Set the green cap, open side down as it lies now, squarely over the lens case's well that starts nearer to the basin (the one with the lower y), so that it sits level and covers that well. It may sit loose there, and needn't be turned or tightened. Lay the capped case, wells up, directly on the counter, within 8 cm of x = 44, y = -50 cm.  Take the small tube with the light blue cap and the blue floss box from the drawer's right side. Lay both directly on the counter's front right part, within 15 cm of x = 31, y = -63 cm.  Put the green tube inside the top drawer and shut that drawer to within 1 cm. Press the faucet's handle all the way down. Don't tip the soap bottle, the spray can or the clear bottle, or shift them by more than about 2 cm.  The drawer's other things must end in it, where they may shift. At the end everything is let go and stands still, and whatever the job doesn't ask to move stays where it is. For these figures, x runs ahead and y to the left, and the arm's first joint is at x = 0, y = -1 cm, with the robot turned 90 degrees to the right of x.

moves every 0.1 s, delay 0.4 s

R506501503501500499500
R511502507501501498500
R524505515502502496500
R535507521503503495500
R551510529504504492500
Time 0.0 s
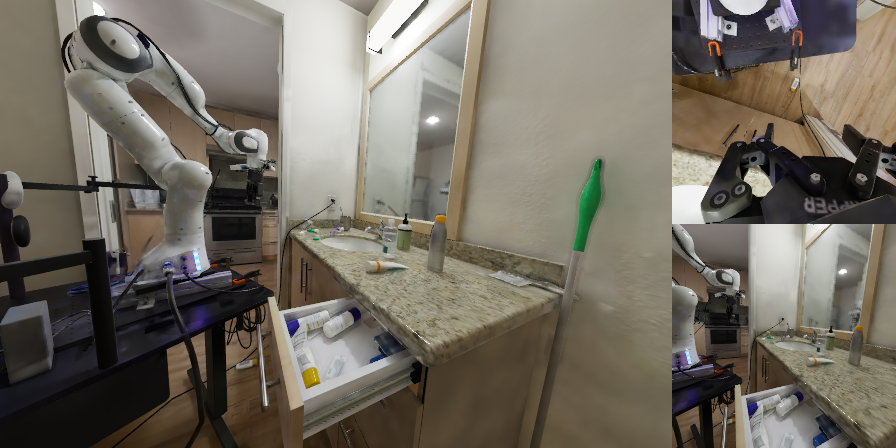C507 R396511490490599500430493571087e346413390

R563512535504505491500
R575515543505505490500
R582517548505506489500
R587519552505506488500
R588520554505507488500
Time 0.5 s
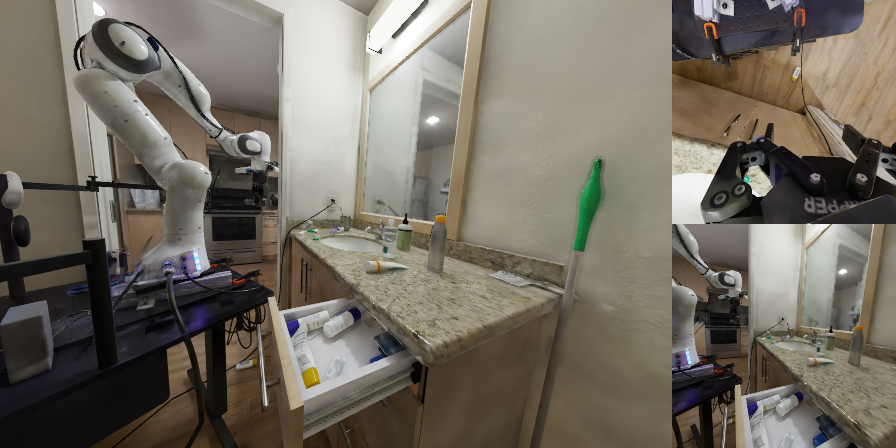C507 R404513496496600505432494573087e348410395

R583519552505507489500
R578519550506507490500
R570516546505506491500
R563514541505505491500
R554511535504505492500
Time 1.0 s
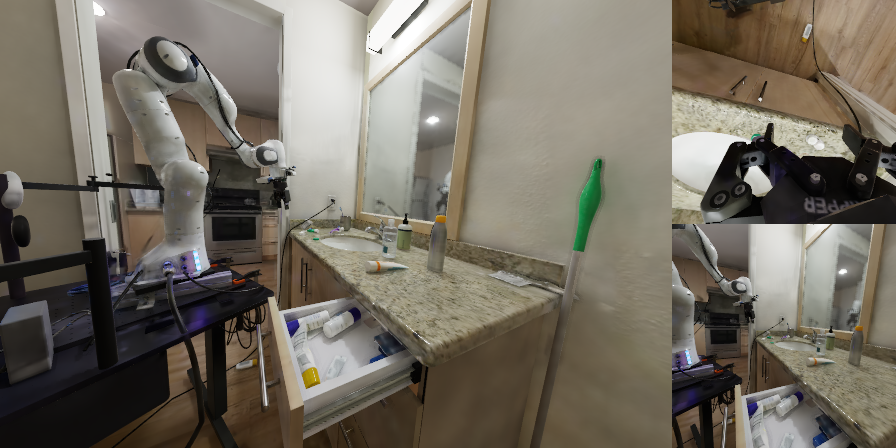C507 R432518512512598513436498577087e361405415

R546508531504504493500
R536505524504503495500
R530503519503503496500
R521501512502502497500
R515499507502502497500
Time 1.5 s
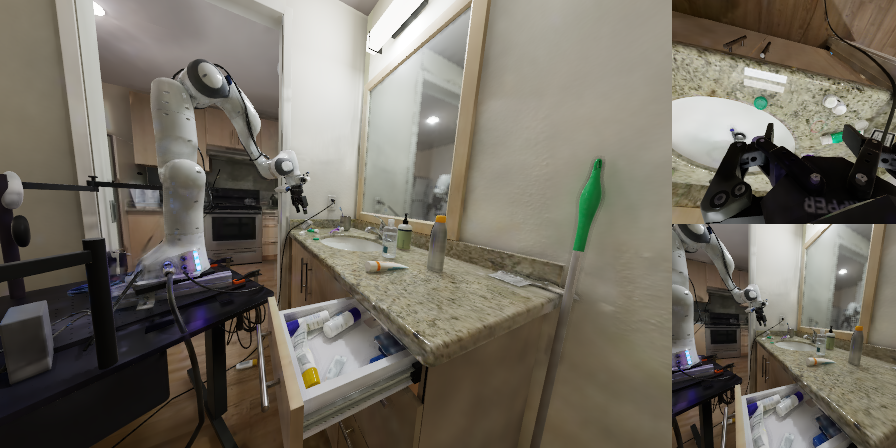C507 R455524526523596517440500580087e377406432

R510498504501502498500
R508497502
R508497502
R507498501
R506499501
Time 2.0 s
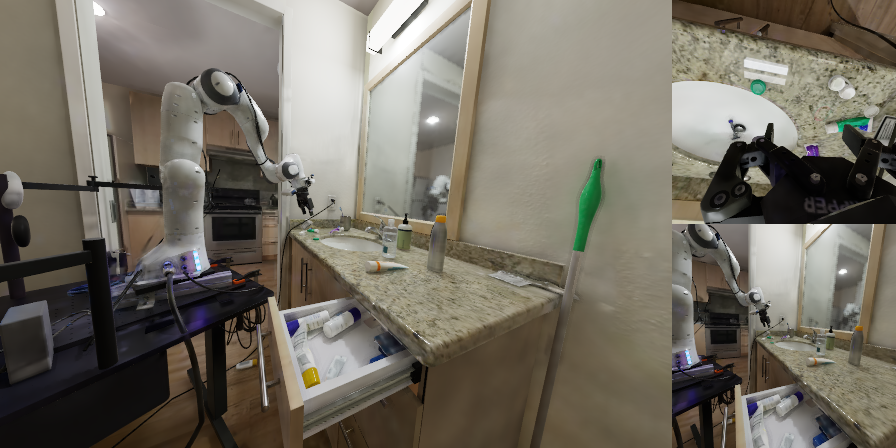C507 R461526531526595519442500581087e383408438

R504500500
R503500500
hold
hold
hold
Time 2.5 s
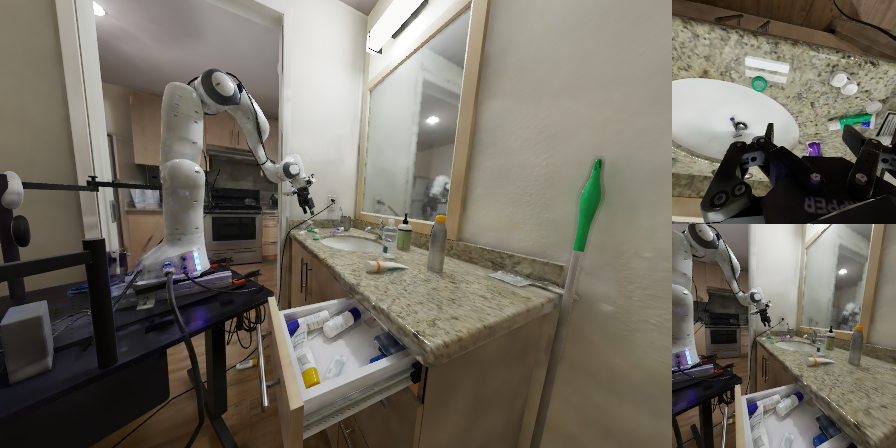C507 R463526531528594519443500582087e383409438

hold
R500501498499496500468
R502502496498493501468
R504505493496487502472
R506508490495482504481
R508511486492476505490
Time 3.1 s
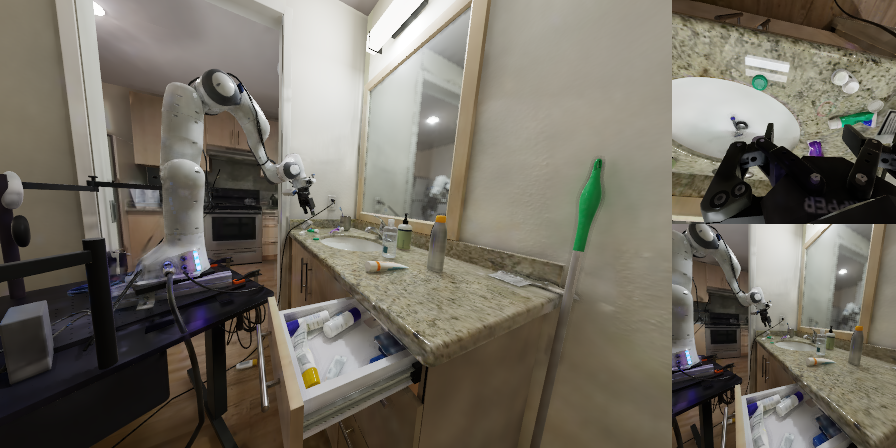C507 R464526531528594519443500582086e383409438

R509513483490471507500
R510515481488466508500
R510515481487463509500
R509516482487462510500
R508516484487462510500
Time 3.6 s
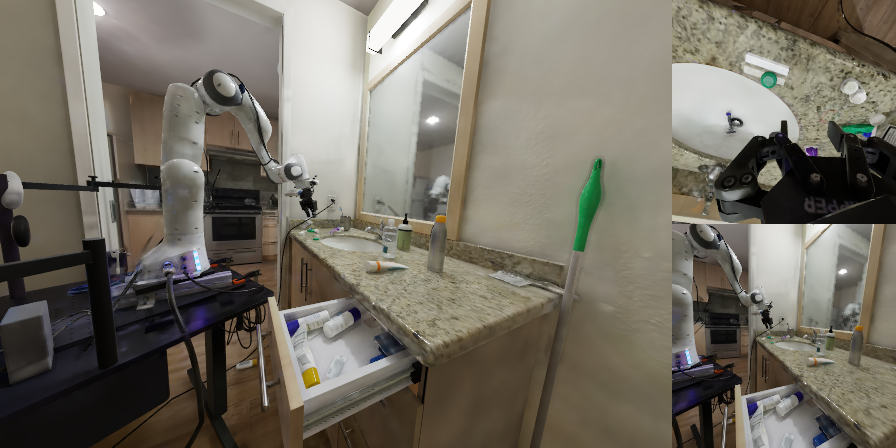C507 R467528528524595518429504571056e385409439

R506516487489464510500
R505517489490467510500
R503522492492472509500
R501527494493477508500
R498528498495484506500
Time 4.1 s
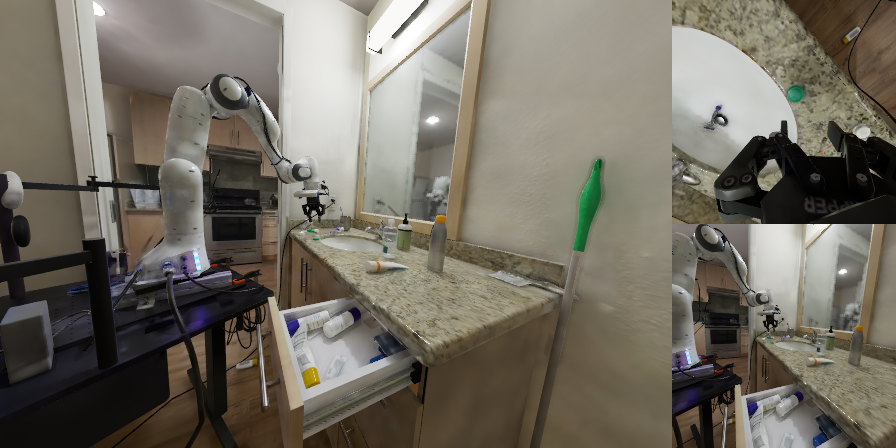C507 R473534518510599508406507533056e392412441

R496526500497490504500
R495516502498493503500
R496507503500495502500
R497500504500496501500
R497497504501497501500
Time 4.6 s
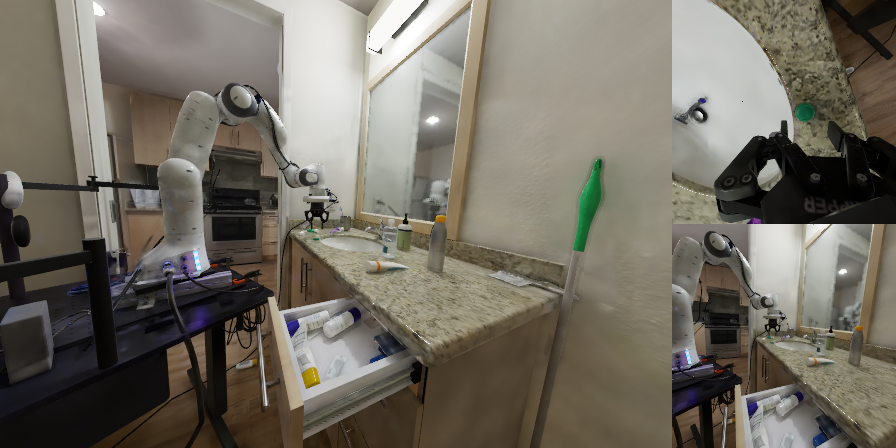C507 R476543514502600501400502506056e399416445

R497497504501497501500
R496497503501497501500
R496498502501497501500
R497498501
R498498500
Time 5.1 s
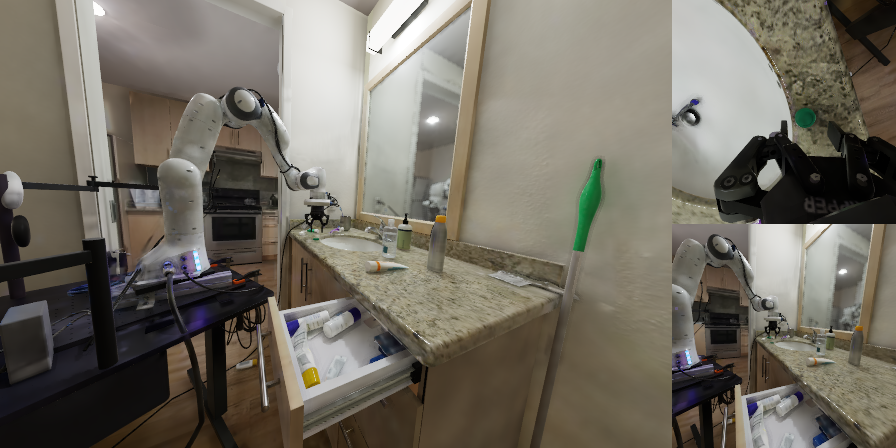C507 R476547514501600499400501504056e401418446

R498499499
R498499500
R497499500
R497499500
R498499499
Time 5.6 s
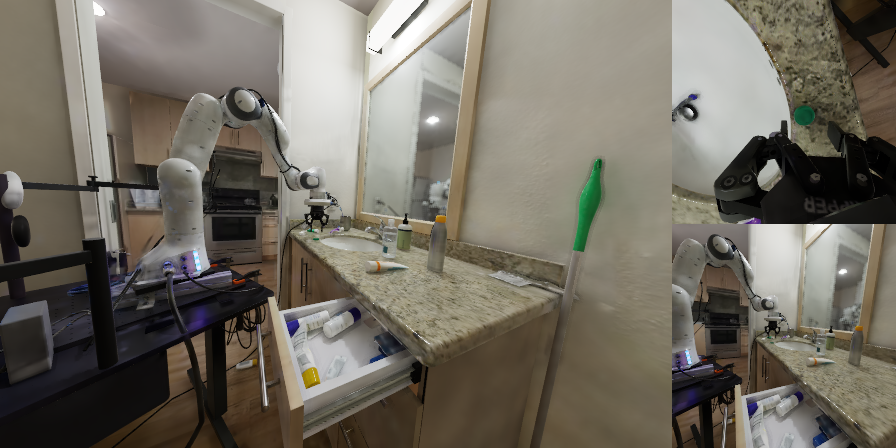C507 R475547515501600500400501501056e401418446

R498499499
R499499499
R499499498
R499499498
R499499498
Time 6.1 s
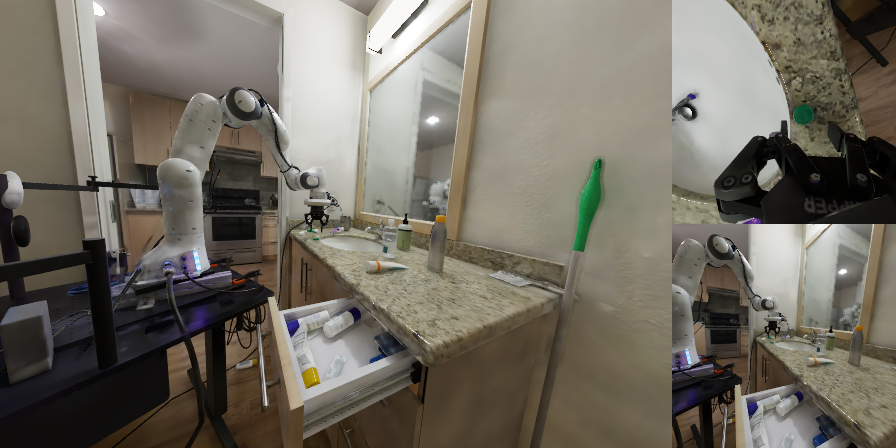C507 R475546515500600501400500501056e401418446

R499499498
R499499498
R498500498
R498500498
R499500498
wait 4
R500507500
R500514500
R501513501
R503517502
R505519504
R506521505
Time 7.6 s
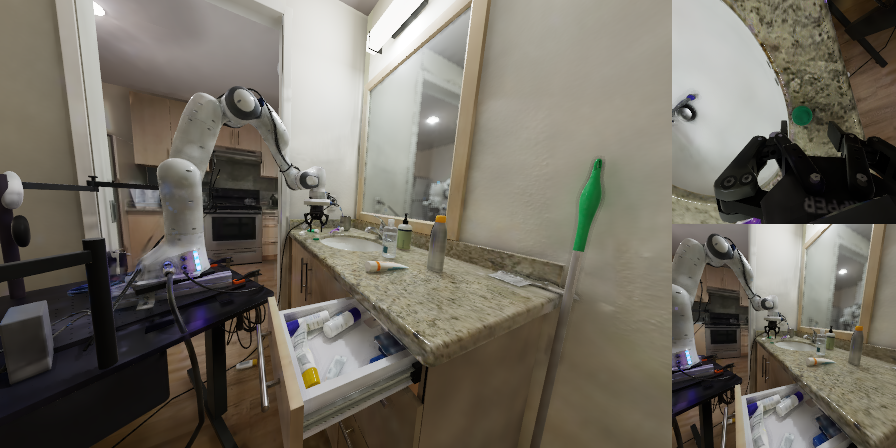C507 R474547514500600500400500501056e401417446

R507518506
R508517507
R508516507
R508517507
R508518506
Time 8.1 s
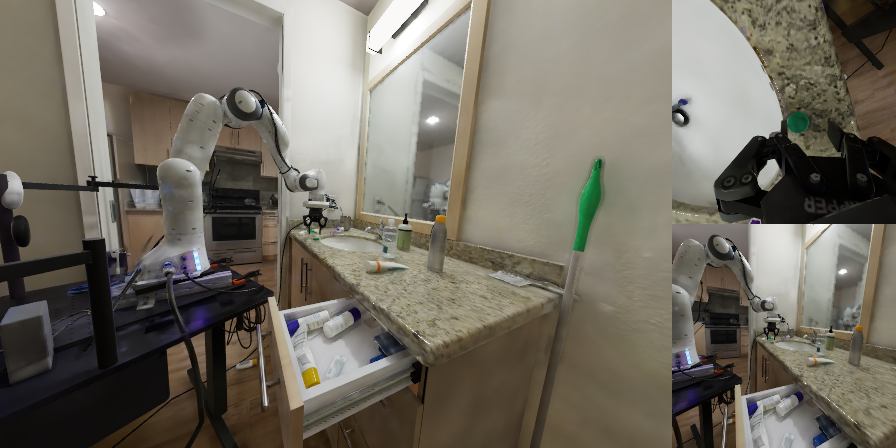C507 R473550513498600499400498501056e402418446

R508517506
R508514506
R508511506
R508509506
R508508506
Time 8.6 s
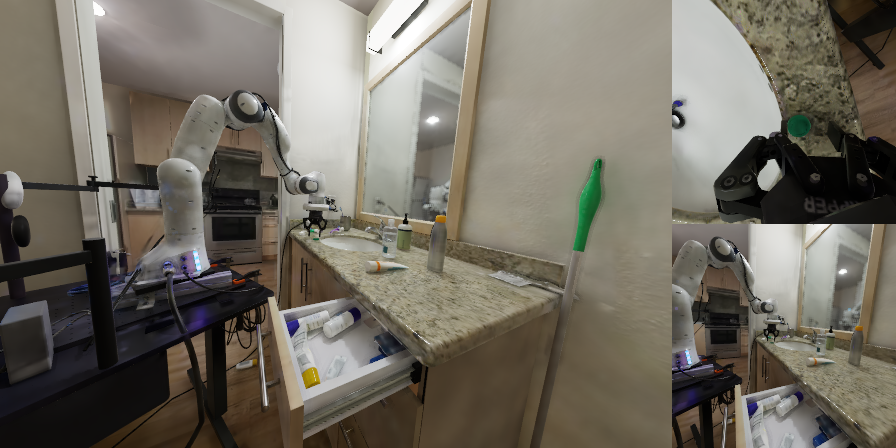C507 R473553513498600499400498501056e403419447

R507508505
R505506504
R503503503
R503500503
R502498502
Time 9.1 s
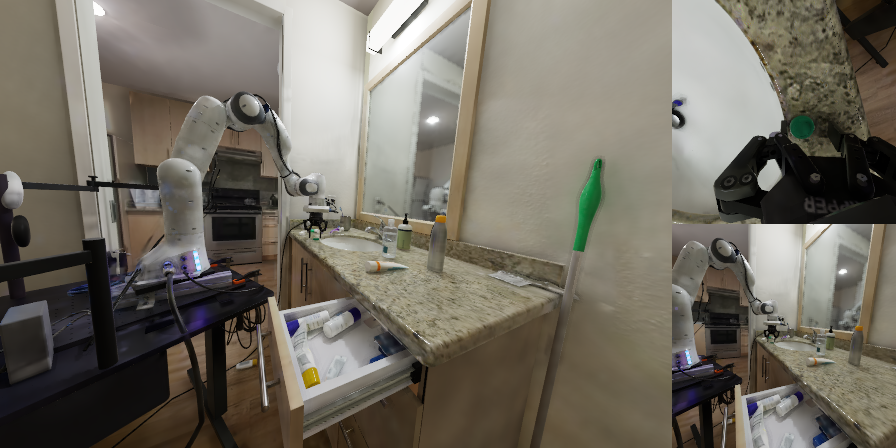C507 R474555514499600500400499501056e404420448

R502498501
hold
hold
hold
hold
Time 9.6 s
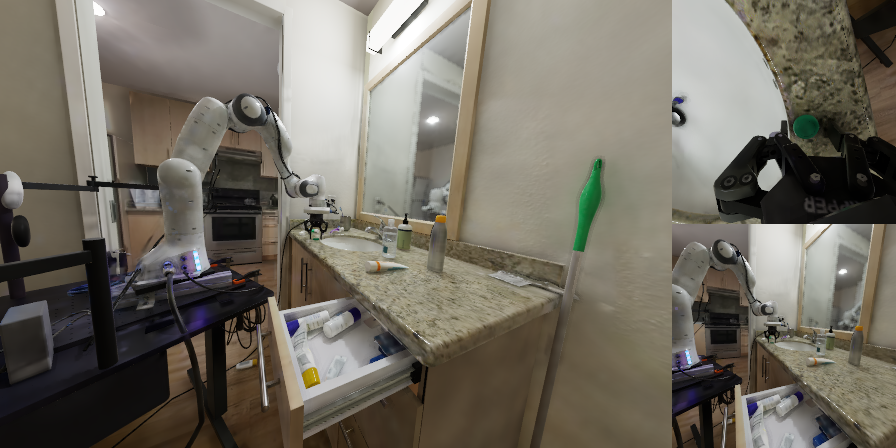C507 R475557515500600501400500500056e405421449

hold
R499500500499501501460
R499500500499501501460
R499500500499501501460
R498500499499500501460
R499499499499500501466
R499500499500500500468
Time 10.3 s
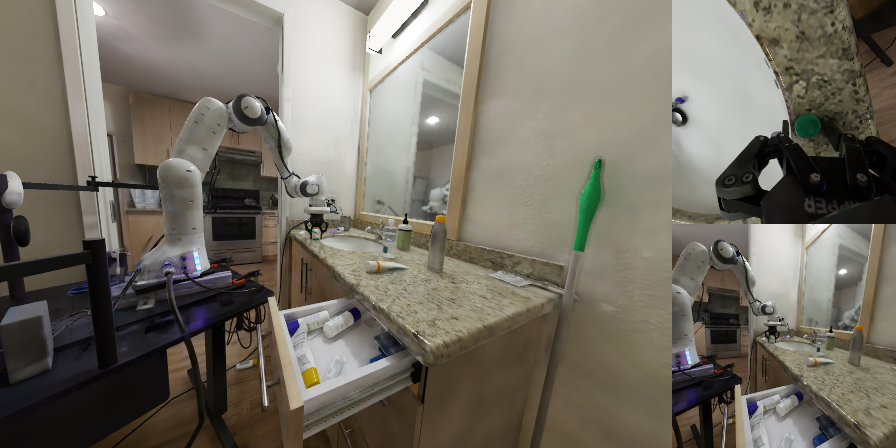C507 R475557515501600501400501501048e405421449

R500500499500500500468
R500500499500500500468
hold
hold
hold
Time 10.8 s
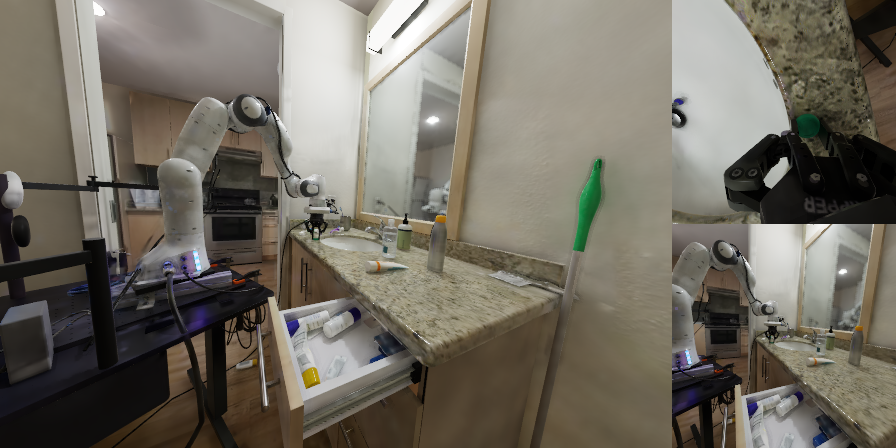C507 R475557515500600500400500501032e405421449

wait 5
R499491500
R499482500
R498470501
R497459502
R489460510
R481466518
R468478533
R459488543
R453494551
R452496554
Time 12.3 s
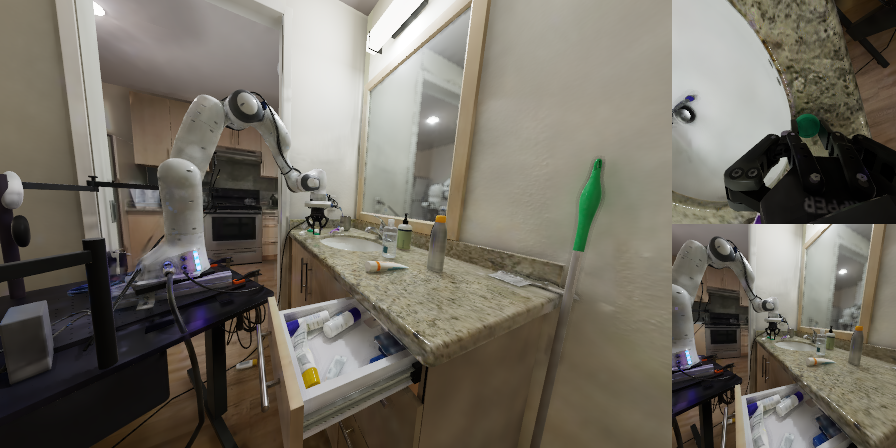C507 R475548516500600499400500501032e402419448

R457497551
R463499547
R473506538
R480513531
R489518521
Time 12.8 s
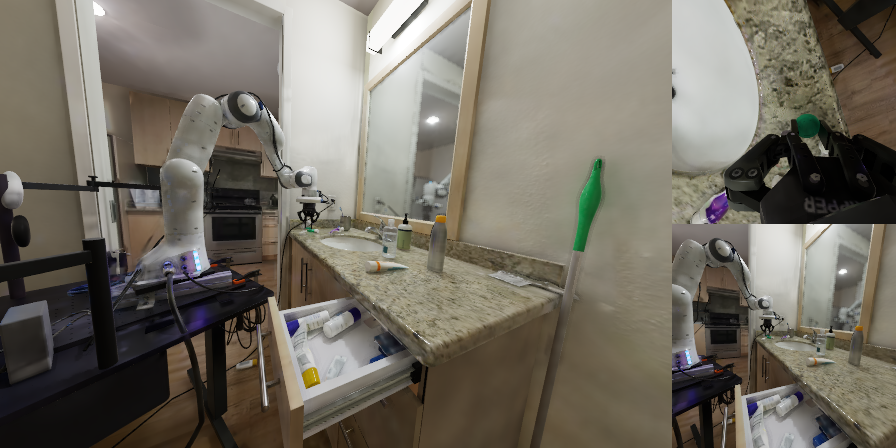C507 R460544532500600500400500501032e397418451

R495521514
R499516509
R502509508
R502504509
R502500509
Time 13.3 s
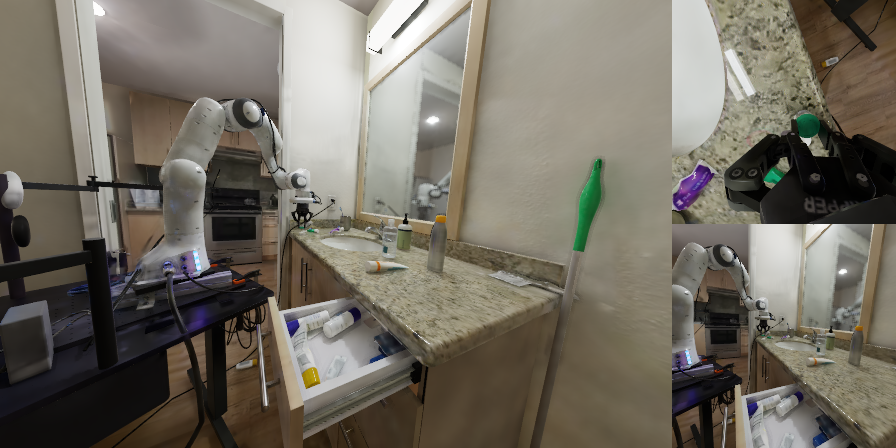C507 R449546543500600499400500501032e396420456

R502500508
R502500507
R501501506
R500501505
R499502503
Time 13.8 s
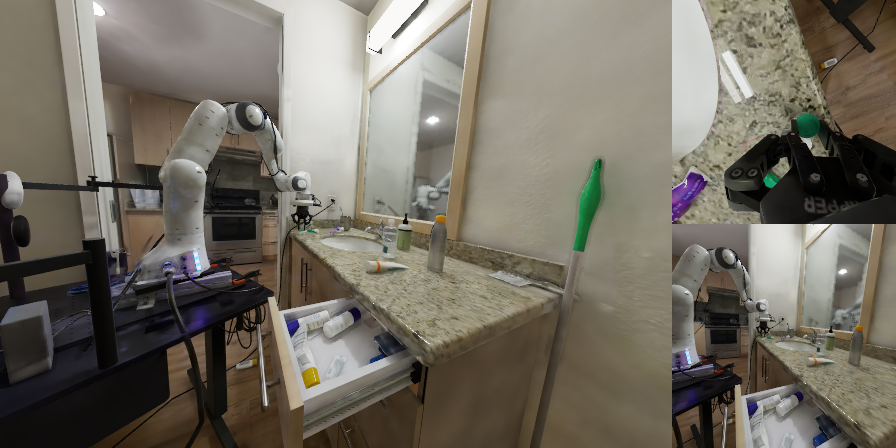C507 R449549544499600498400499501032e398422458

hold
hold
hold
hold
hold
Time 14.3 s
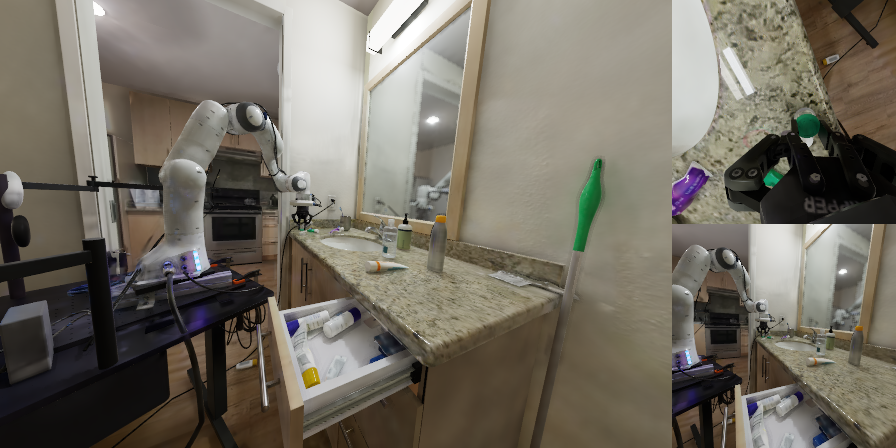C507 R449550546500600500400500501032e398422458

R501501499
R500504499
R500506499
R499508499
R499508499
R499507499
R499506499
R499505499
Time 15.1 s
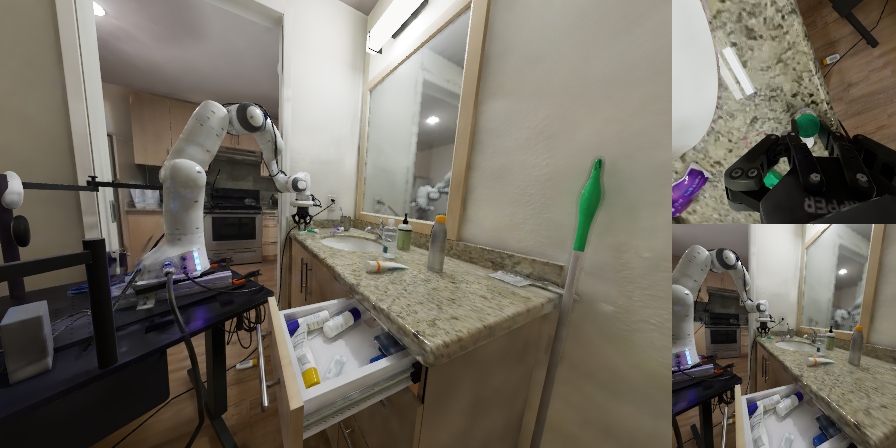C507 R450551546500600500400500501032e398422458

R499505499
R499505499
R499505499
R499506499
R499504499
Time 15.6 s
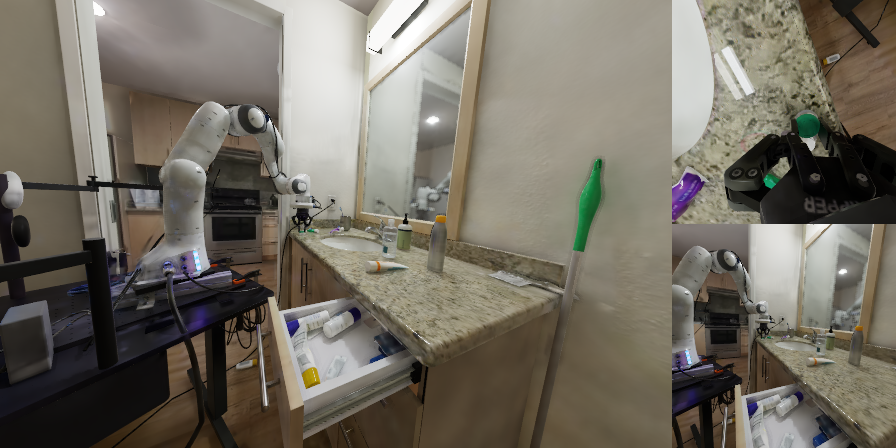C507 R449553546500600500400500501032e399423459

R499503498
R499502498
R499502498
R499502498
R499502498
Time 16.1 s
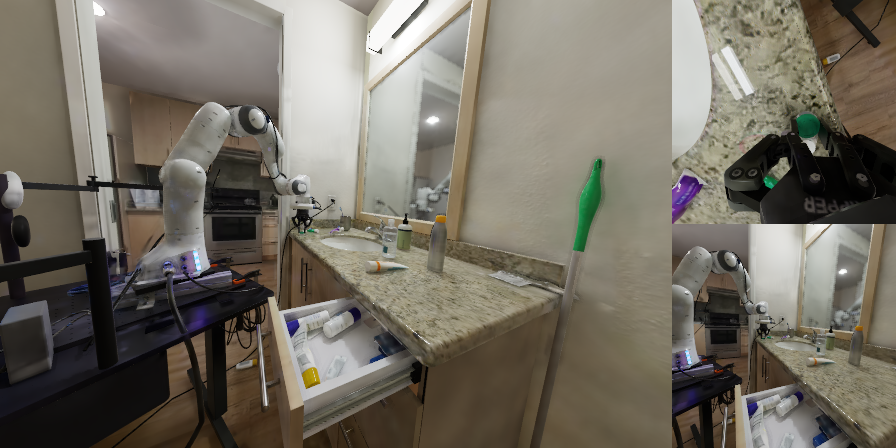C507 R449554546500600500400500501032e399424460

R499502498
R499502498
R499502498
R499502498
R499502498500500500515
R499502498500500500515
R499502498500500500515
R499501499500500500509
hold
R501497500
R501497500
R501497500
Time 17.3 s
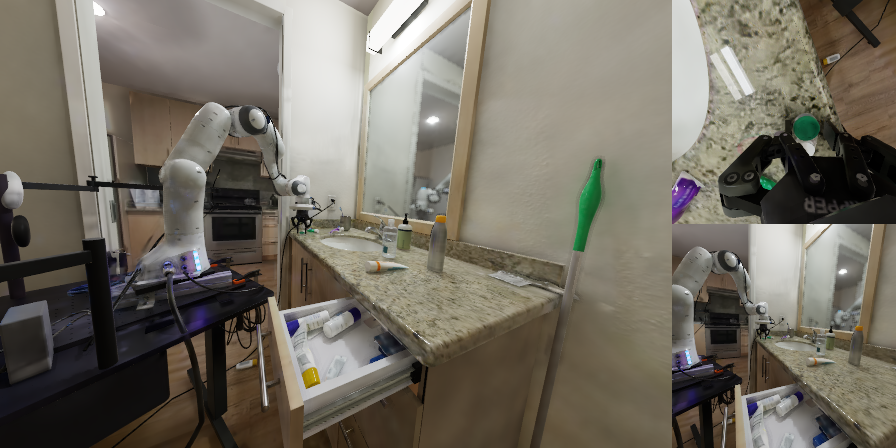C507 R449555545500600500400500501046e399424460

R501497500
R501497500
R501497500
R501495505
R501494510
R500495516
R498497519
R496501518
R496506515497500502500
R497509513497500502500
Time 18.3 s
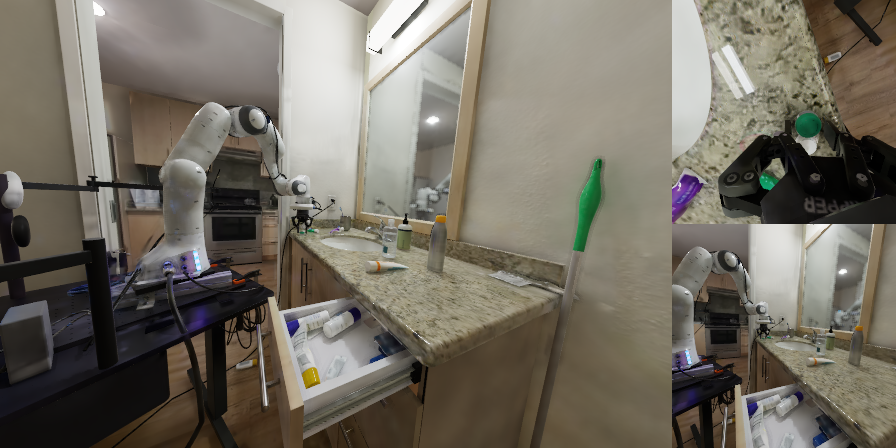C507 R450554547501600501400501501047e399424460

R499511511497500502500
R499511509497500501500
R499512506497500501500
R498513504497500501500
R498512503497499501500
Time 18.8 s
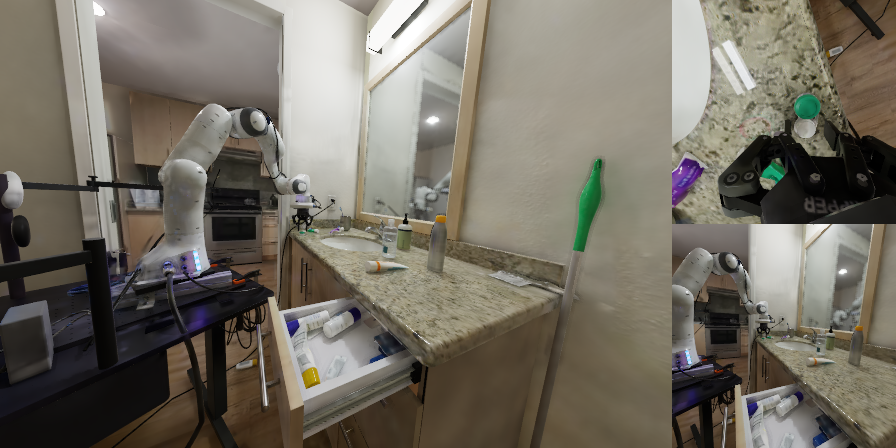C507 R449553552501600503400501502047e399425462

R499510503497499501500
R499508503
R499507502
R499506502
R499506502
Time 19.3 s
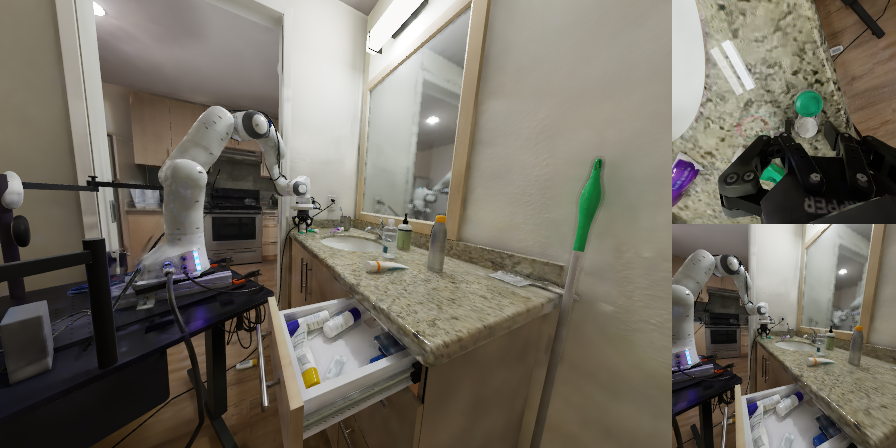C507 R449555554501600502400501502047e400427463

R499505501
R500504501
hold
hold
hold
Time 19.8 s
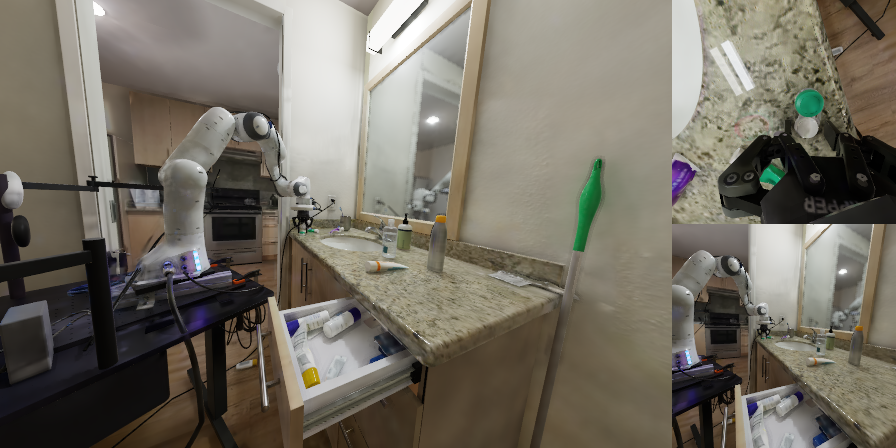C507 R449556554501600501400501501047e401428464

hold
R499499499
R499499499
R499499499
R499499499
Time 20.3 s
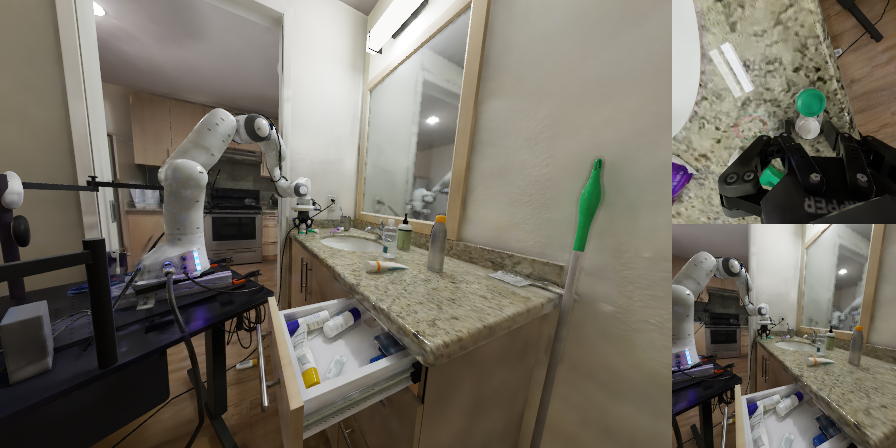C507 R449557554500600500400500501047e401429465

R499499499
R499499499
R499499499
R499499499
R499499499
R499499499
R499499499
R499499499
R499499498
R499499498
R499499498500500500460
R499499498500500500460
R499499499500500500460
R500500498500500500466
R500500499500500500468
R500500499500500500468
R500500500500500500468
R501500500
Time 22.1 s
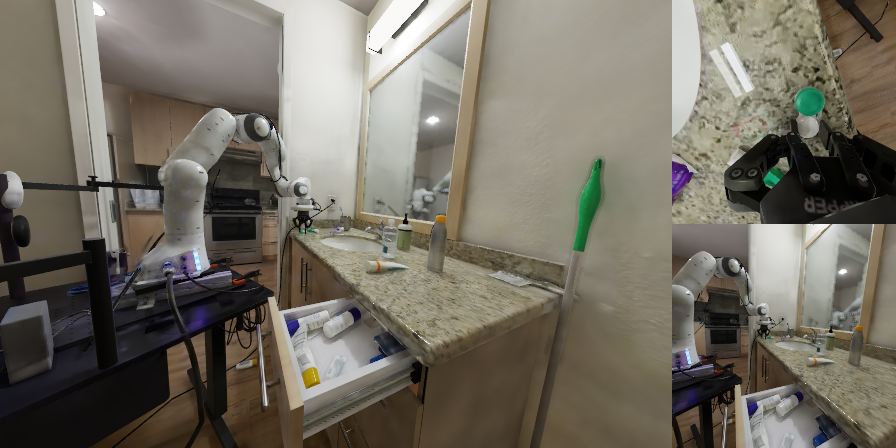C507 R449557554500600500400500501032e401429465

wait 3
R501491500
R501482500
R503469496
R505458491500501501490
R513461478
R518468466501502501490
R526482449501503502490
R531493437501503503490
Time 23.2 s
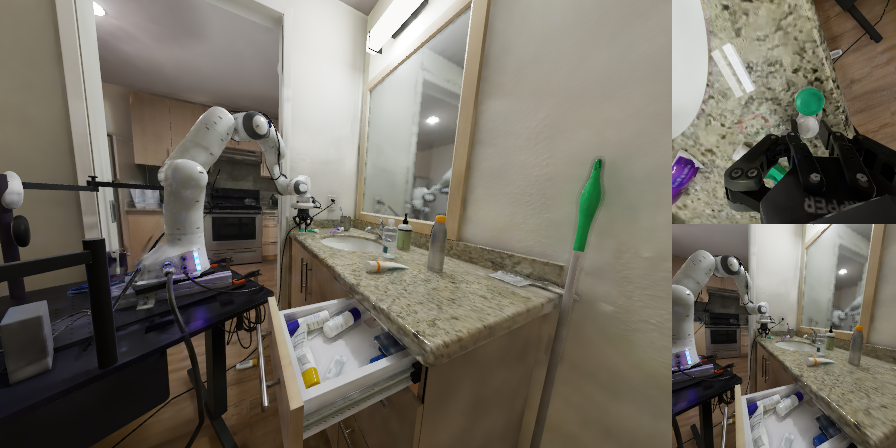C507 R450552554501600499400501501032e400427463

R536498428501503503490
R539500426502503502490
R540499427504502501490
R541498429504502501490
R541498430505502500490
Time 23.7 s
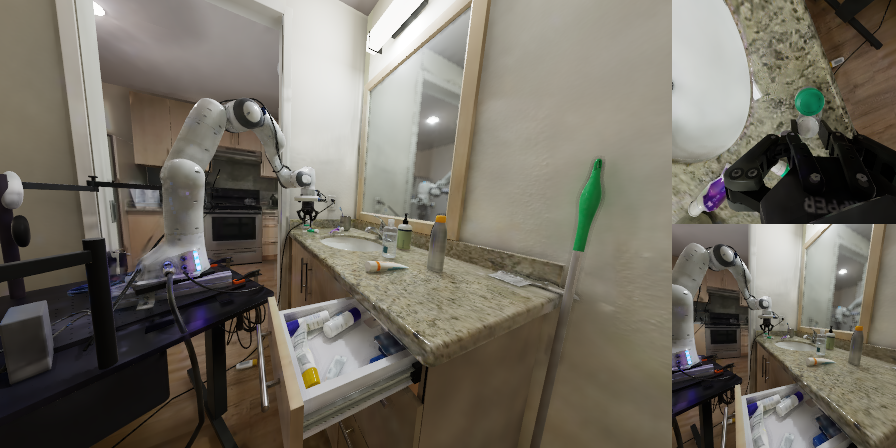C507 R460543538501600497400502507032e398420454

R542498432505502500490
R543498433505503499490
R544498433504503499490
R545498434504502499490
R546499434504502499490
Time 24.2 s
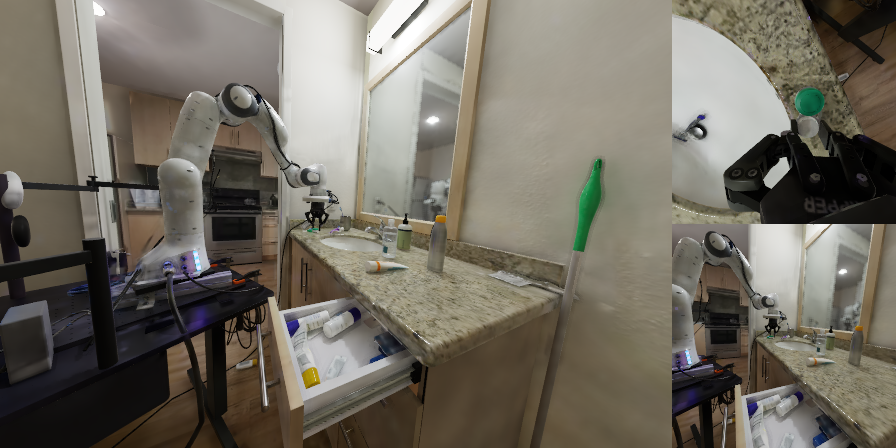C507 R477543506499600496401500513032e399416444

R547499435504502499490
R549499435504502499490
R552500437504502499490
R554501438504502499490
R552504443503502499490
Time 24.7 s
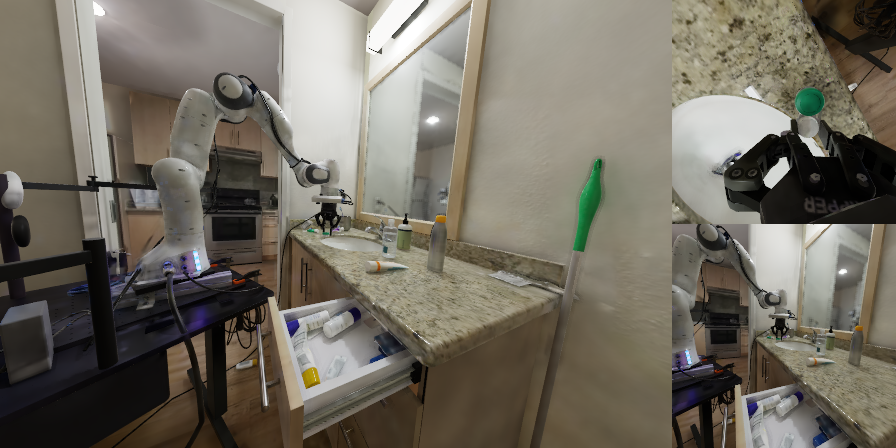C507 R495543473499600496402499521032e402415435

R550506448503502500490
R544512459
R539517468503500501490
R530526483503499501490
R523534493503498501490
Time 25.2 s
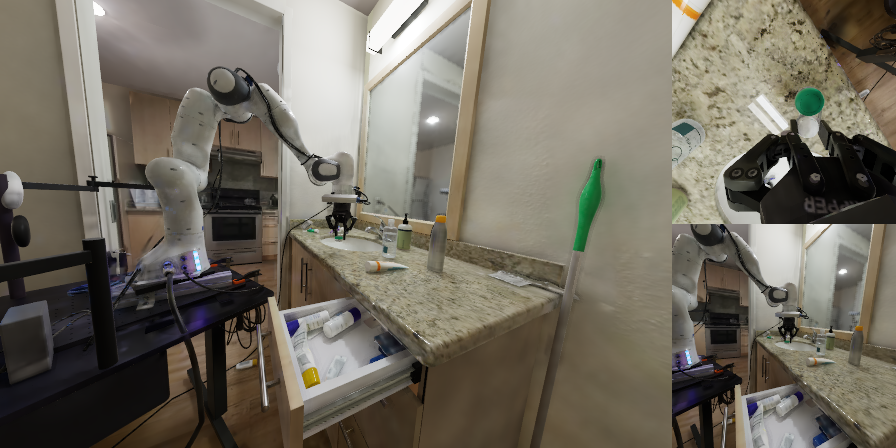C507 R509541448501600498404501526032e407416430

R518536502502497501490
R517535506502497499490
R518529507503498498490
R517523508503498498490
R517515508503498498490
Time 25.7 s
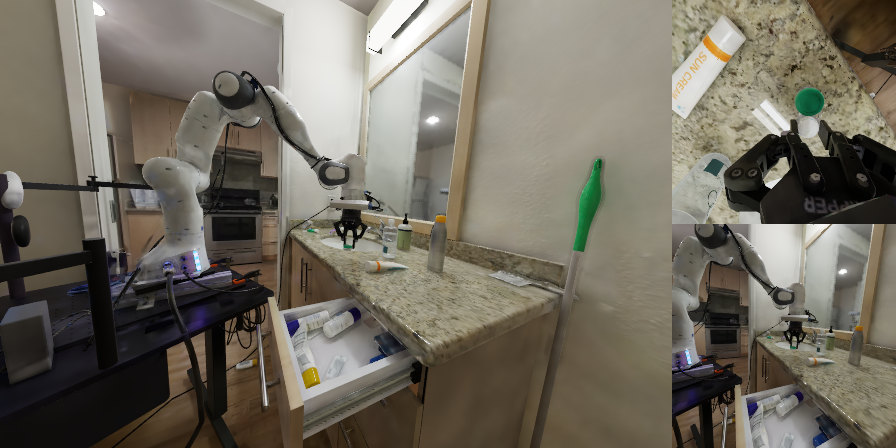C507 R516547435499600498404499529032e414421427

R517509508503497497490
R516506508503497497490
R515505508503497497490
R515505508503498497490
R515505508503498498490
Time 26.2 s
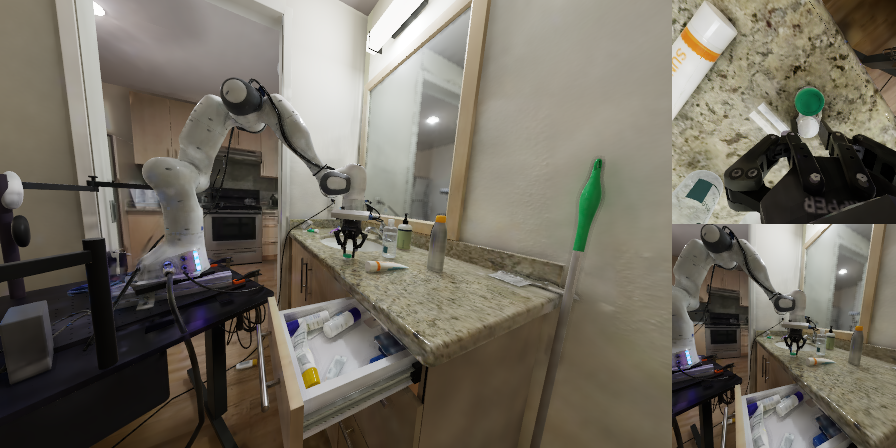C507 R516555434497600497404498529032e419424428

R512505507503498498490
R509505504
R505504502
R502501500
hold
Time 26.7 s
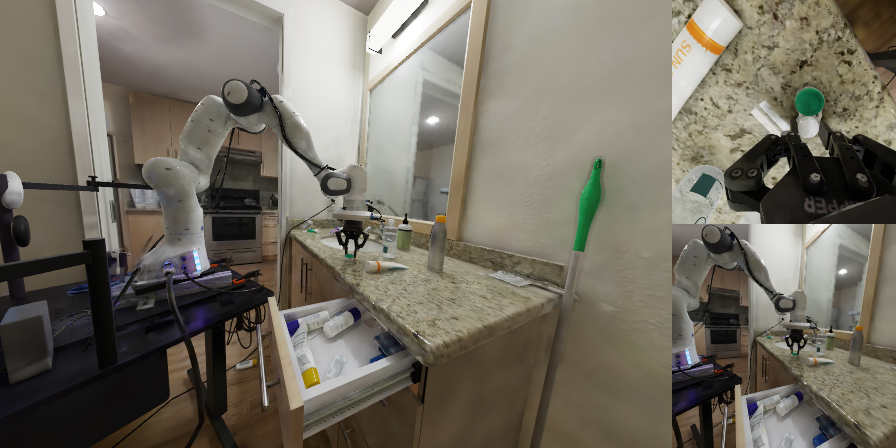C507 R519555436499600499404499528032e419425429

hold
hold
hold
R499500499500500500514
R499500499500500500512
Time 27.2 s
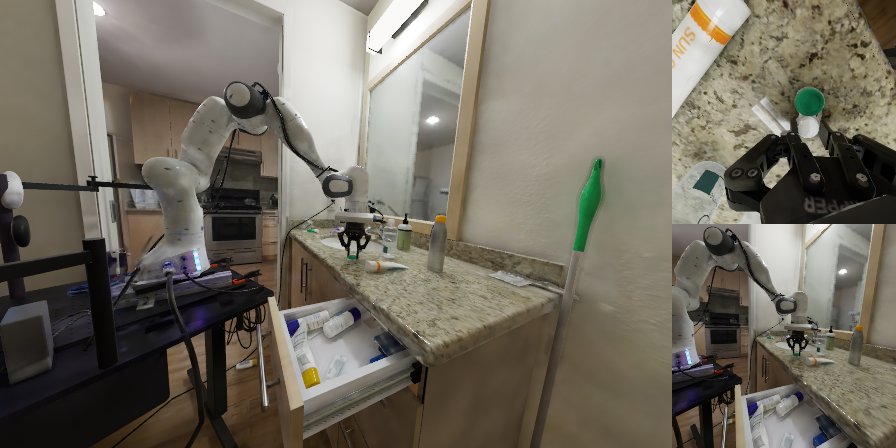C507 R521557436500600500404500527032e421426429

R499500499499500500512
R499500500499500500506
hold
hold
hold
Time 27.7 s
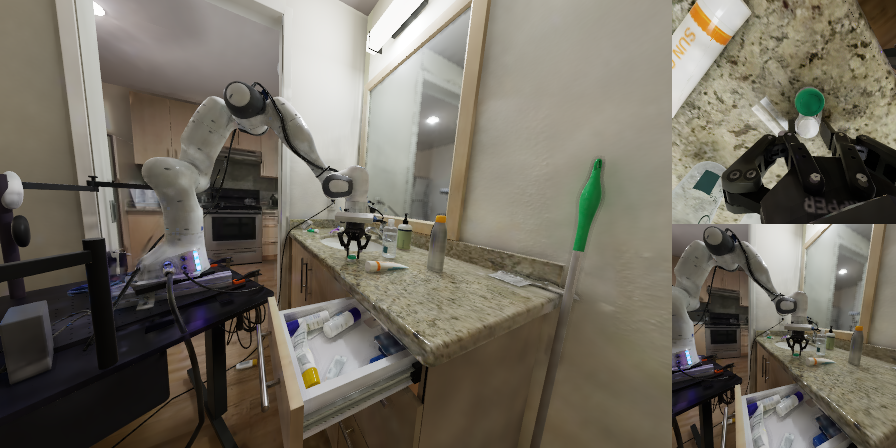C507 R521557436500600500404500527044e421426429

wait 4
R499491498
R499482498
R498471493
R496462487
R491466471500502502500
R486473458500502502500
R481483440500502503500
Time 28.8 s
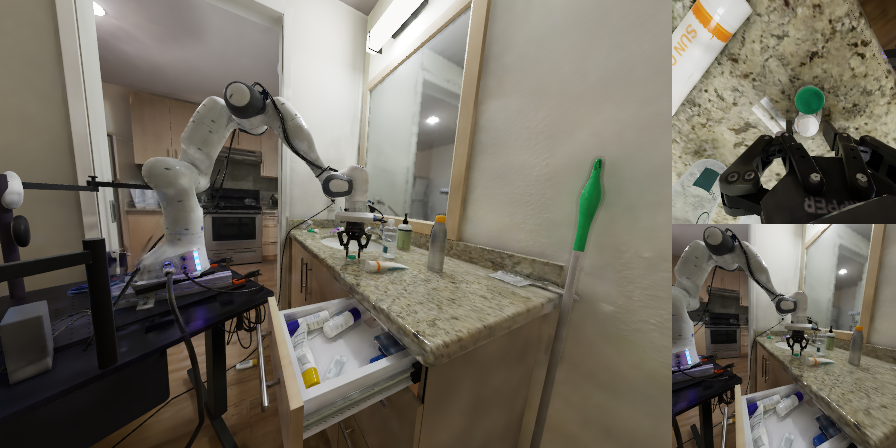C507 R521556437501600500403501526044e420426428

R477490428500502503500
R474493421501501503500
R474493419501501502500
R475493421
R476492423502501501500
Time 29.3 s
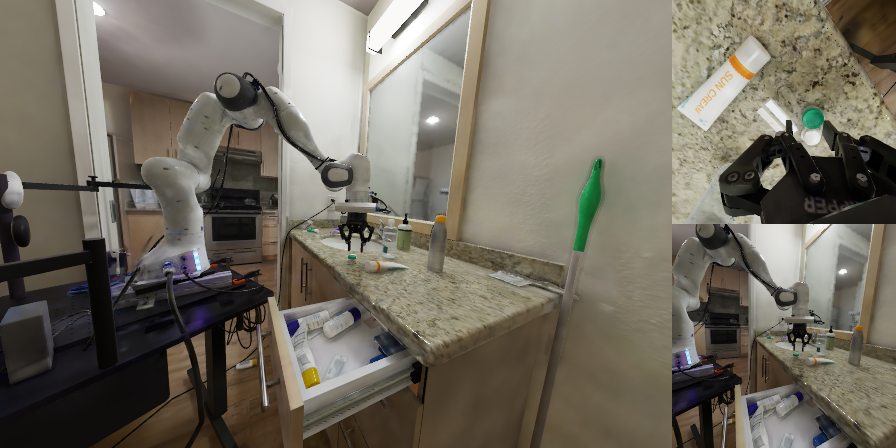C507 R521547424502600499404502529044e417422425

R478492425503501501500
R479493426503502501500
R479493427503502500500
R481493427504502500500
R483494428504501500500
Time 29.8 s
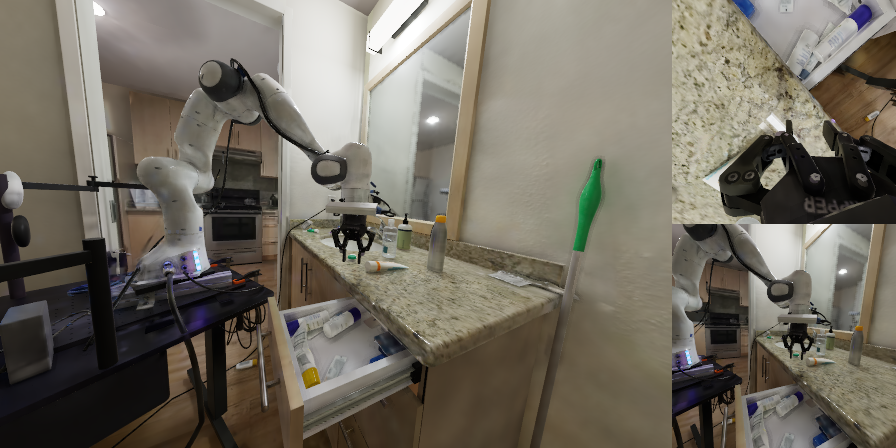C507 R515547391500600497405501531044e415421416

R486495427504501501500
R489502433503501501500
R492510439503501501500
R496525453503501501500
R498538464504500501500
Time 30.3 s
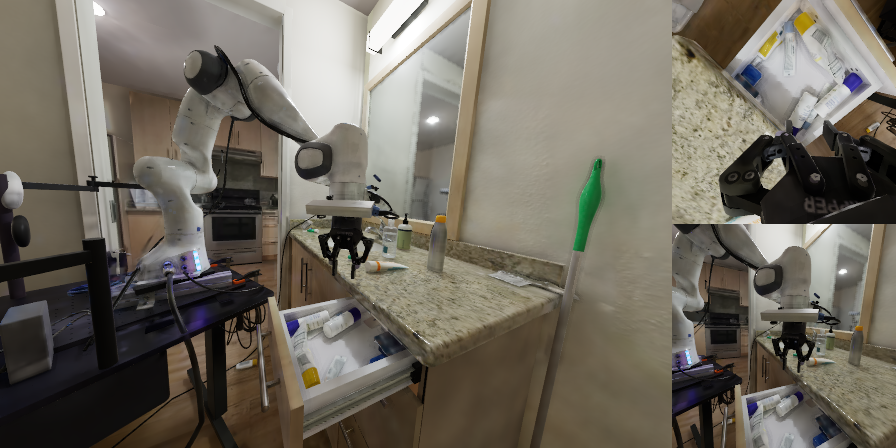C507 R507546361501600497406502535044e414421407

R502545478503500501500
R506548488
R510541495
R511534499
R510519499502499498500
